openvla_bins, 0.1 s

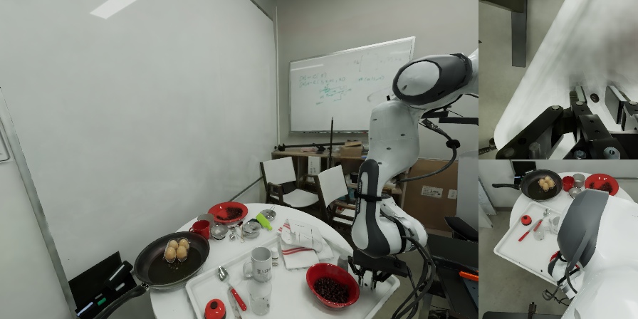R 456 443 684, 6 97 24, -89 -6 46, 24. Camera 640, -6 -97 -24

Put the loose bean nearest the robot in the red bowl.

128 128 128 128 128 128 0
